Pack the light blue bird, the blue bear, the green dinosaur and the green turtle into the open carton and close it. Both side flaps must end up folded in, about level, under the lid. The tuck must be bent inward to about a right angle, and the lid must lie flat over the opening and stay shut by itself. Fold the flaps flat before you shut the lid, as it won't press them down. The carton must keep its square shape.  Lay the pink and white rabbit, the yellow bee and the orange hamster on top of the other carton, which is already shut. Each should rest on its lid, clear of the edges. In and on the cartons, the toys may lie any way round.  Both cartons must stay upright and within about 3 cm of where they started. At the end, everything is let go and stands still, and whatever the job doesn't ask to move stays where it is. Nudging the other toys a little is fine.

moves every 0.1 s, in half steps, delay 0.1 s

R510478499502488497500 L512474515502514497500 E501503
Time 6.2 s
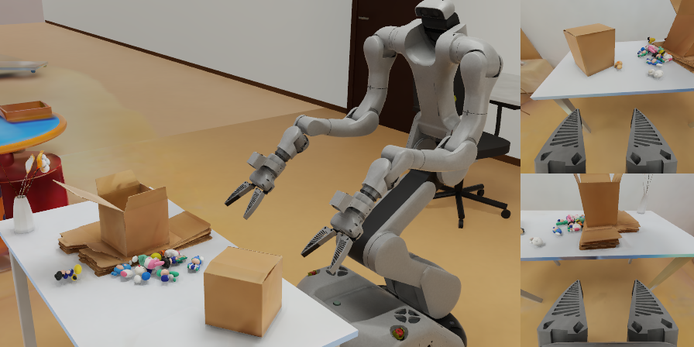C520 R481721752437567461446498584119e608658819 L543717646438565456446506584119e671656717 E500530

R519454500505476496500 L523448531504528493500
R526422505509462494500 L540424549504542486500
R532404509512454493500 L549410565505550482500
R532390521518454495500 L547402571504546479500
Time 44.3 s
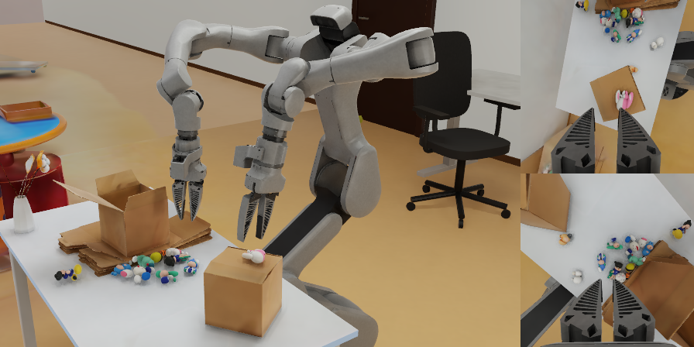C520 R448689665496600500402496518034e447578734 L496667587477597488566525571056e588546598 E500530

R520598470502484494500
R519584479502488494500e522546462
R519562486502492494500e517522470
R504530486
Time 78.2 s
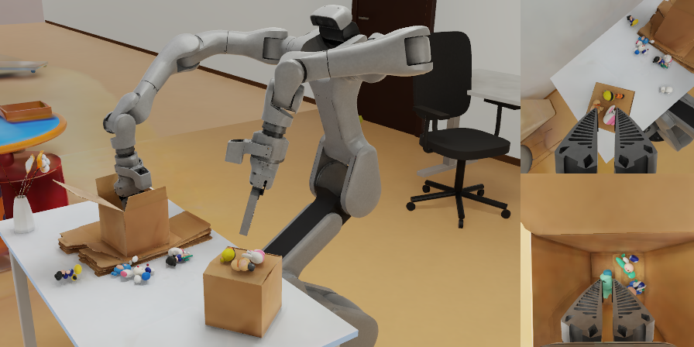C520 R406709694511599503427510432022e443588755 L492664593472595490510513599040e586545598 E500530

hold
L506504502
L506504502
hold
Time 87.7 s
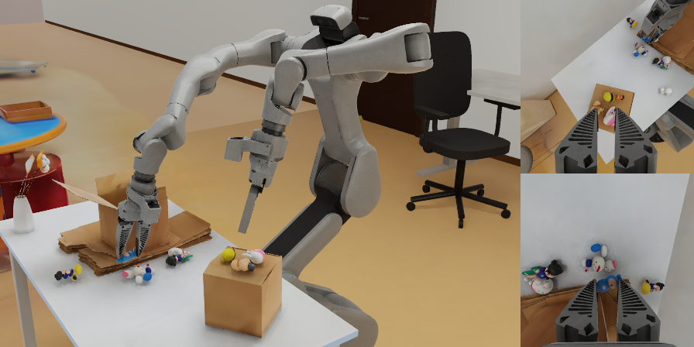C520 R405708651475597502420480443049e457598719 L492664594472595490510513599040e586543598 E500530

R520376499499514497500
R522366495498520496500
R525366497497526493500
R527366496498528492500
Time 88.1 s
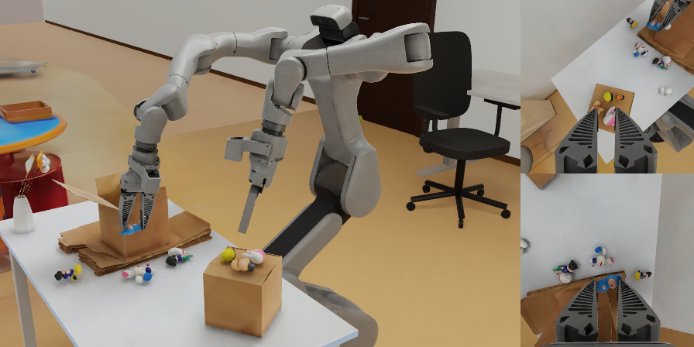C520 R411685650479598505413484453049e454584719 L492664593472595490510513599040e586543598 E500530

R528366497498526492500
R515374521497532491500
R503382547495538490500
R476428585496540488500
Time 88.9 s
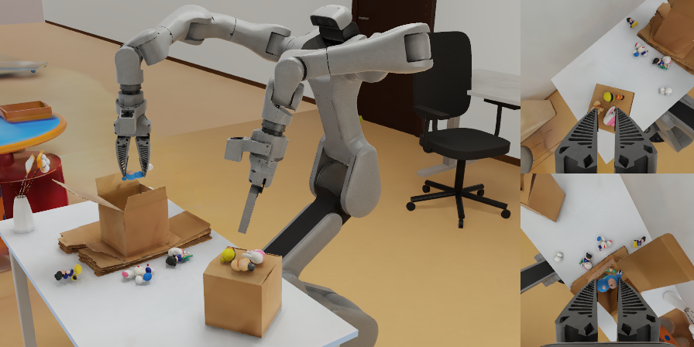C520 R409657675498600506400498498049e448567733 L492664593472595490510513599040e586543598 E500530

R463590571497534491500
R486620543499534487500
R499638523500532488500
R511634512502522489500
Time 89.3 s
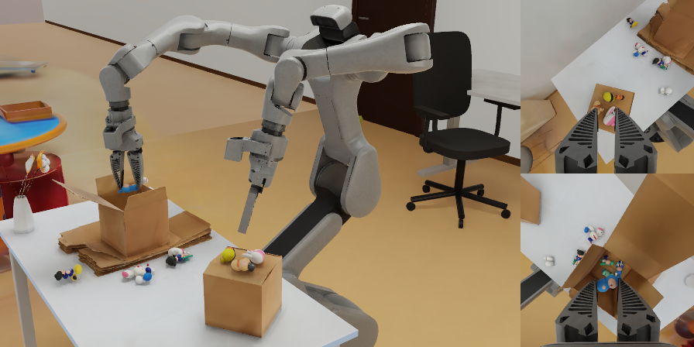C520 R403674686505600503402505521049e445576740 L492664594472595490510513599040e586543598 E500530

R516624513501516491500
R514610504499506494500
R515606507e513556487
R514586504
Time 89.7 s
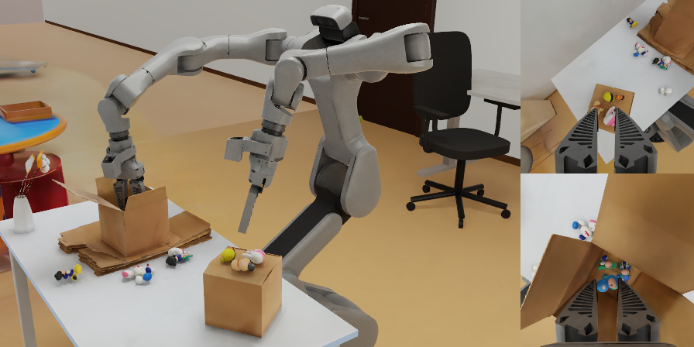C520 R405697688510599502405509530048e446591737 L492664594472595490510513599040e586543598 E500530

R511568502
R509540501
R507518500
R503506499
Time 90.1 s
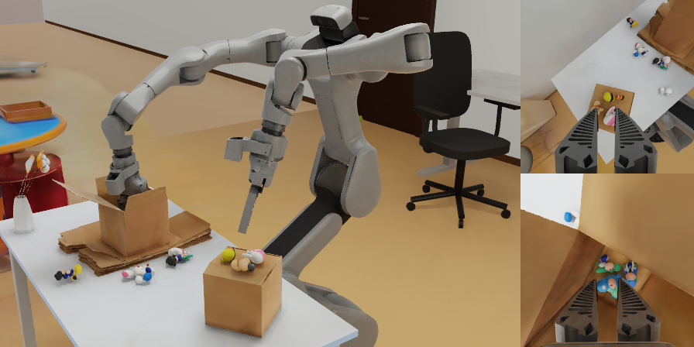C520 R406707688510599503405509530048e448597736 L492664594472595490510513599040e586543598 E500530

R503504499
R503504499
R504504498
R504504498
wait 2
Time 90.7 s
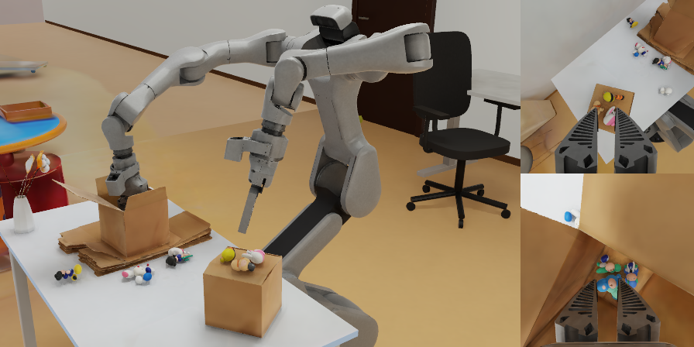C520 R406708688510599502405509529048e448598736 L492664594472595490510513599040e586543598 E500530

hold
hold
R500500500500502500514 L474504526502502504460
R500500500500502500513 L448508554506506506460
R499500502502500501509 L426516585507508507479
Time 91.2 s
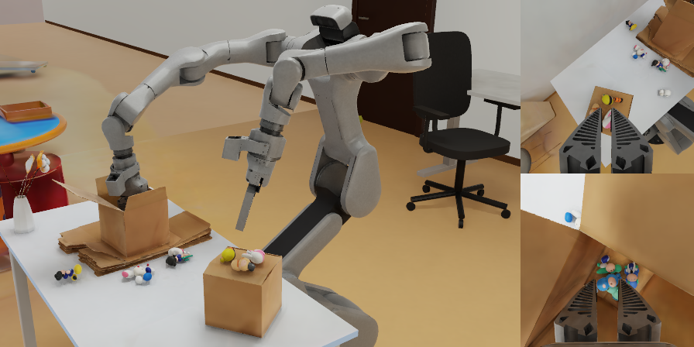C520 R406708688510599502405509530056e448598736 L488664597470595491510513599010e583543598 E500530

L414522599507510507500
R495466504 L410526606509510508500
R491430503 L412528607509510508500e411514504
R482390498497498501500 L412526607509510508500e412522507
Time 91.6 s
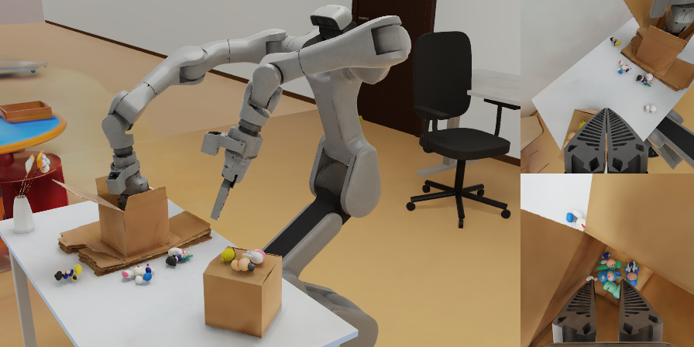C520 R407704688511599503405509530060e447595737 L470666616462593498516508598000e568541600 E500530

R479368496494496501500 L416534608511510505500
R470360506488490504500e476392559 L413530608510508507500
R466362516483484508500e481390585 L411528612510510507500
R452374538477482506500 L410526609509510508500e414544523
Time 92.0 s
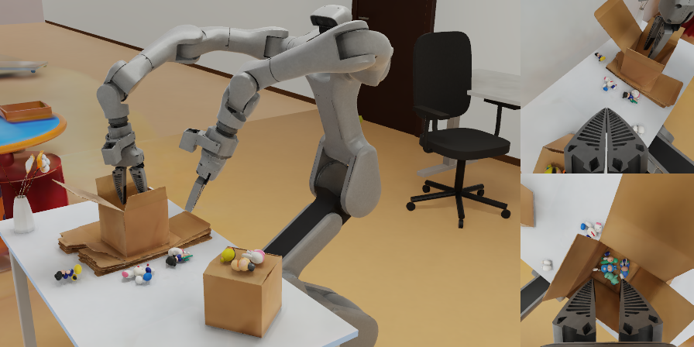C520 R404681689511599499404511524060e444580745 L451669636457590506522503598000e550544603 E500530

R443392566477482506500 L409526610509510508500e417552525
R435412589477482506500 L418536604510508507500
R437418593477482506500 L416532603510510507500
R437424597477484506500 L434522583508508505500
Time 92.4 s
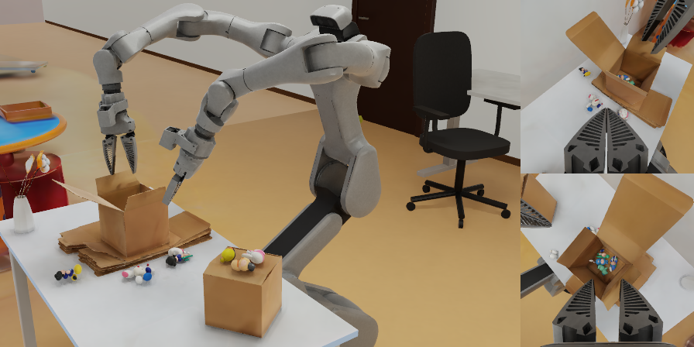C520 R393663704509599485401510510060e444567768 L432673657452586515527499596000e535552609 E500530

R438426596475482505500 L451516564504506505500
R445476569470476506500 L474510533e479524510
R450524544464470508500 L491504513e494518498
R483578504471474505500 L504508498
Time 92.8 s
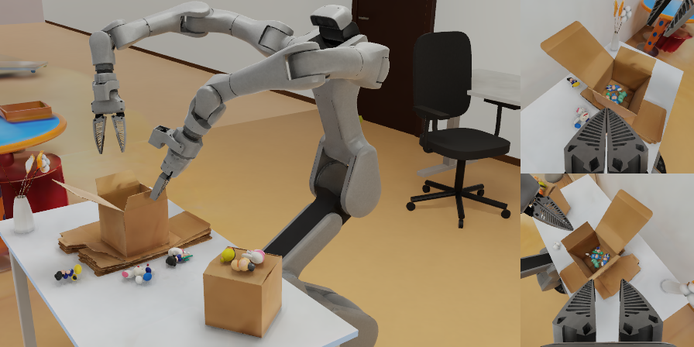C520 R382654719508594468400506492060e448569786 L423675668449584519531497595000e527556614 E500530

R505608470479482503500 L503506495
R516594460487486501500 L500504496
R515572474492490502500 L500502496
R508534484494494501500
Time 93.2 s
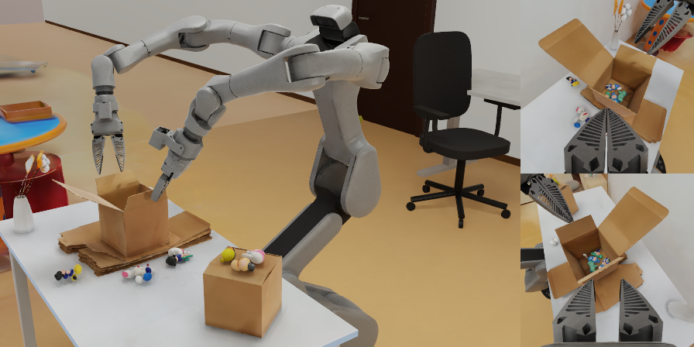C520 R381671715510589456402501480060e449579788 L424675668450584519531497595000e527557614 E500530

R506512494
hold
R500498496
R500498496
R500498496
hold
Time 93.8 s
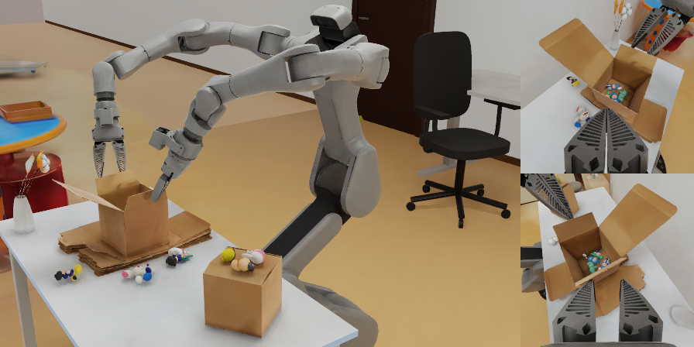C520 R382674713511589455402500478060e449581788 L424675668450584519531497595000e527557614 E500530

hold
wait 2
R517492485501500498460 L486496515
R532486468499500497460 L472492532
R538482460498500499460 L467490548
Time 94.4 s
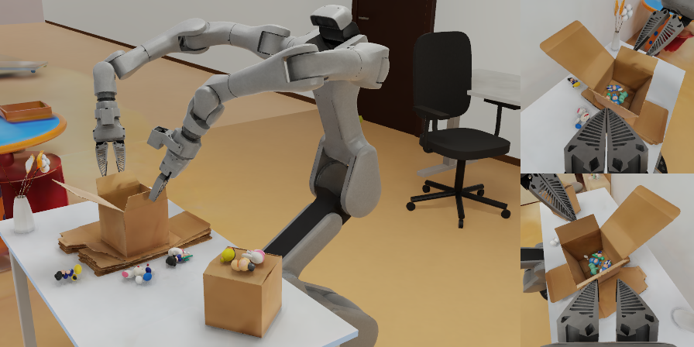C520 R384674711512589455403501477029e449581788 L421675669449584519531497595000e525558615 E500530

R537486462500502500484 L468494549
R536500463 L468506549
R536514463 L470520547
R529528474 L479530539
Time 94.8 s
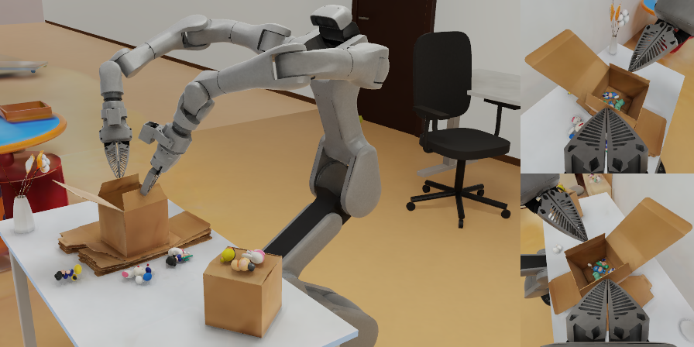C520 R392672702512588454403501478000e449579790 L414674676449584518531498595000e519559622 E500530

R521534483 L487532535
R516538494 L491530525e484532514
R513534499 L494528517e487530508
R508522503 L501520510
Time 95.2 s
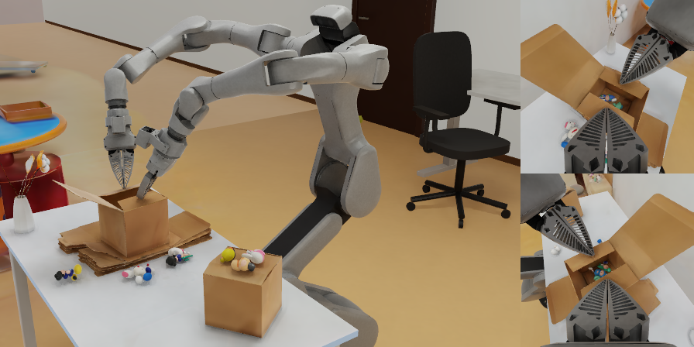C520 R395678699511588454402501478000e449580789 L411679681449584519531497595000e515563627 E500530

R503512502 L503508507
R502506501 L502504504
R502504501 L502504504
L502504504
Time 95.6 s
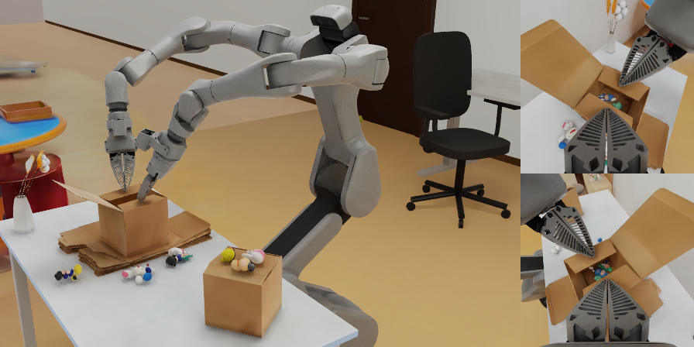C520 R396679698512588454402501478000e449580789 L411681682450584519531497595000e515564626 E500530

R501504503 L502502504
R501502503 L502502504
L502502504
L502502504
L501502503
R499472494500504500500 L495474490507498504540
R496442488500510500500 L490446479513496509540
R483418460501528503500 L472444448526488522540
R471410434498544506500 L460458426536484533522
R473416428500550504500 L465478413542482534513
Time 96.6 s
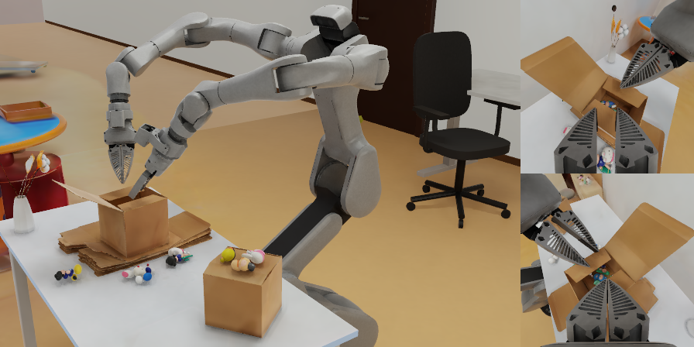C520 R394669693505588453400501493000e449576789 L407673676440576527528488595048e522566617 E500530

R475424432501550503500 L469486411543482533505e584592418
R476430434502550504500 L469488411543482533500e574598441
R477432435502550504500e479486436 L472496411544482531500
R477436435503548502500e480488425 L469496411541482532500
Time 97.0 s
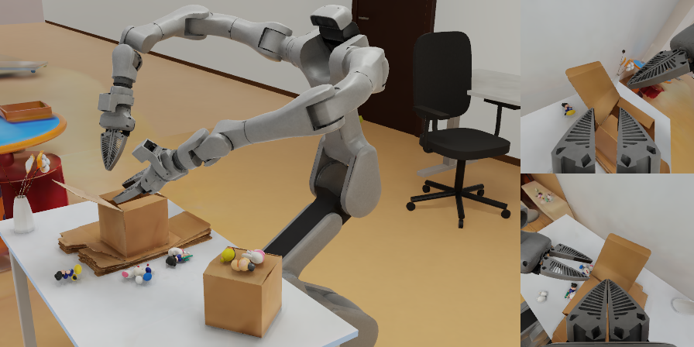C520 R389652678485587454405499530000e446570781 L400668661422549539524466591056e536582603 E500530

R480448439504548500500 L468492413540482531500
R479444436503548502500 L458502444530486524500
R477438435502546504500 L446510470521490516500
R478444445501534506500 L444506514512496508500
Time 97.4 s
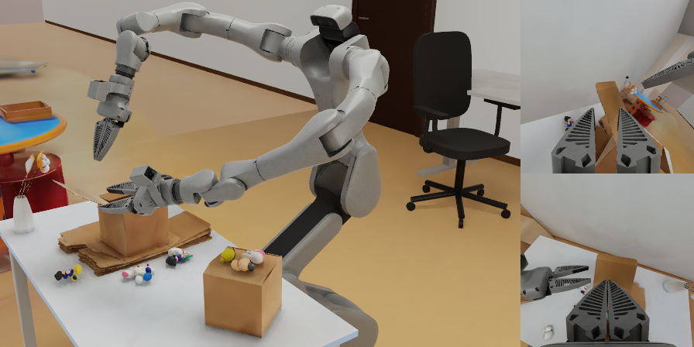C520 R386643668472588462419499558000e443567767 L393666647411525538523451584056e540597603 E500530

R482456458498522506500 L446504532e460528540
R491476477498510503500 L475480543495502504500e487510513
R494488491 L510478547488504504500
R496494500 L528462537480506509500
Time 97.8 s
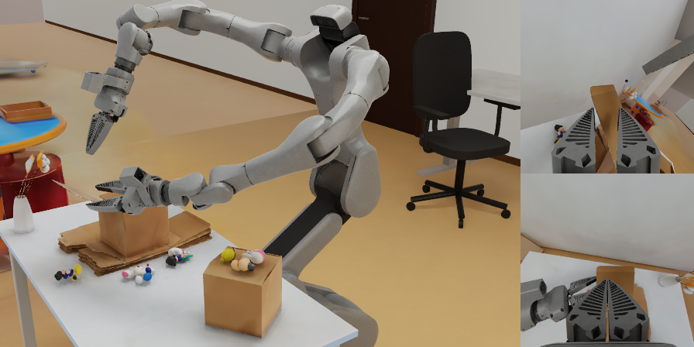C520 R384635659463587468430497572000e443563757 L385666653410521538524451584056e533602608 E500530

R498494499 L531452525474506514500
R498494499 L534454522470506516500
R498494499 L536458526470506516500
L532466523475504513500
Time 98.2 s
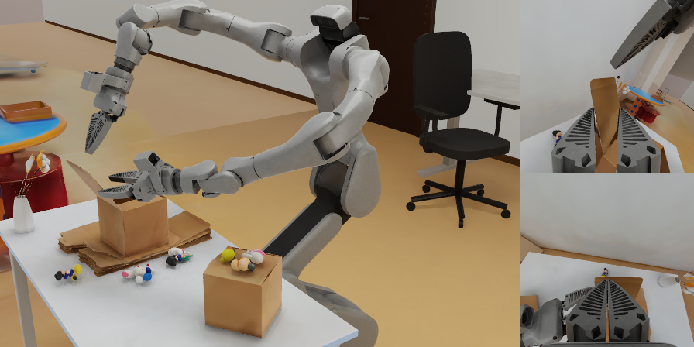C520 R383635659463587468431497572000e444563757 L392660661410521539532469590056e538598604 E500530

L526472519479504510500
L512480508488502507500
L501484498e510504495
L499490494e507506497
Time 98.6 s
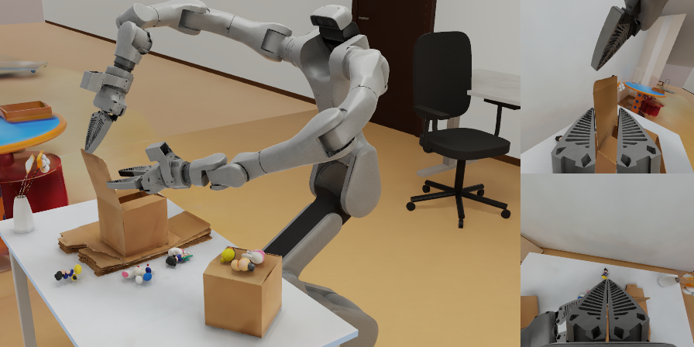C520 R383635659463587468430497572000e444562757 L396656665410520539536482592056e541596602 E500530

L502504497
L500504496
hold
hold
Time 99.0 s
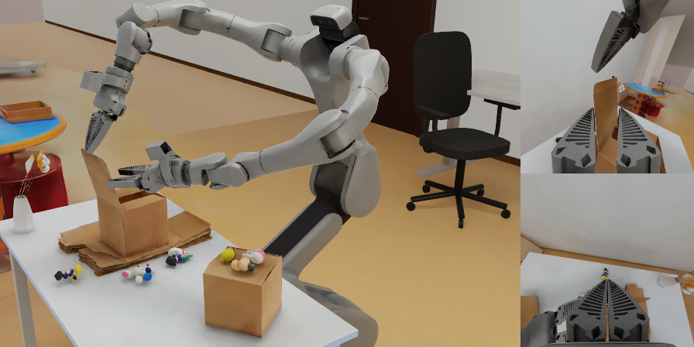C520 R383635659463587468430497572000e444562757 L397656665410520539535482592056e542596601 E500530

hold
R501514503500506500500
R498530506500512500500
R508536513500508500500
R519534519
